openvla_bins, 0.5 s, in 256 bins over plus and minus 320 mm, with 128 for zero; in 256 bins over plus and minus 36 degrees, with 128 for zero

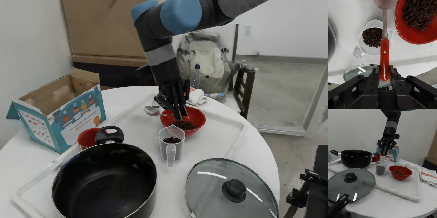R 49 10 673, 33 89 30, 68 -45 58, 16. Camera 544, 0 -84 -55

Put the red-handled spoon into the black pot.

97 158 86 149 111 156 0
